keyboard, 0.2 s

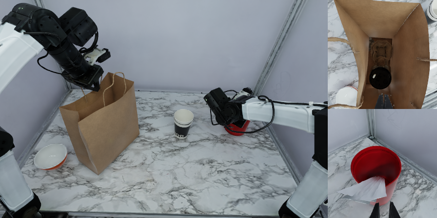R 338 502 561, 63 44 64, 72 -1 -70, 12. L -203 340 476, 19 91 37, 90 -1 -44, 3. Camera 682, 3 66 75, 100 -4 0

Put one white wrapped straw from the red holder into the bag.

L> x1
